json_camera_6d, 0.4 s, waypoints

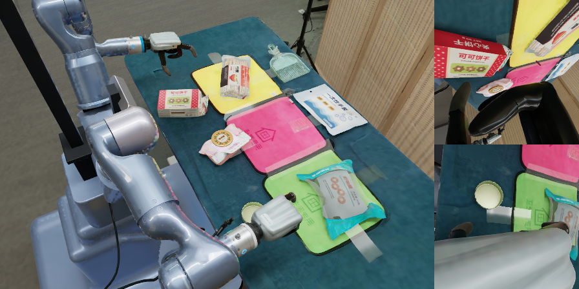R 153 184 870, 7 12 99, 79 -61 1, 104, tips -13 66 140, -17 158 142, -28 81 97, -43 83 85, -58 80 72. L -131 -295 1243, 55 76 36, 80 -60 5, 103, tips 14 64 142, 19 156 142, 37 80 103, 46 81 82, 59 86 68. Camera 934, 0 -62 -78
{"right": {"position": [0.153, 0.184, 0.870], "rotation": [-0.605, -0.784, 0.140, 0.793, -0.609, 0.013], "gripper": 0.104, "thumb": [-0.013, 0.066, 0.140], "index": [-0.017, 0.158, 0.142], "middle": [-0.028, 0.081, 0.097], "ring": [-0.043, 0.083, 0.085], "little": [-0.058, 0.080, 0.072]}, "left": {"position": [-0.131, -0.295, 1.243], "rotation": [-0.247, -0.259, 0.934, 0.799, -0.599, 0.045], "gripper": 0.103, "thumb": [0.014, 0.064, 0.142], "index": [0.019, 0.156, 0.142], "middle": [0.037, 0.080, 0.103], "ring": [0.046, 0.081, 0.082], "little": [0.059, 0.086, 0.068]}}

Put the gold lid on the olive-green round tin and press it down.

{"right": {"position": [0.123, 0.128, 0.922], "rotation": [-0.686, -0.705, 0.180, 0.727, -0.674, 0.131], "gripper": 0.099, "thumb": [-0.013, 0.068, 0.140], "index": [-0.017, 0.157, 0.142], "middle": [-0.028, 0.081, 0.097], "ring": [-0.043, 0.083, 0.085], "little": [-0.058, 0.080, 0.072]}, "left": {"position": [-0.131, -0.295, 1.243], "rotation": [-0.247, -0.259, 0.934, 0.799, -0.599, 0.045], "gripper": 0.103, "thumb": [0.014, 0.064, 0.142], "index": [0.019, 0.156, 0.142], "middle": [0.037, 0.080, 0.103], "ring": [0.046, 0.081, 0.082], "little": [0.059, 0.086, 0.068]}}
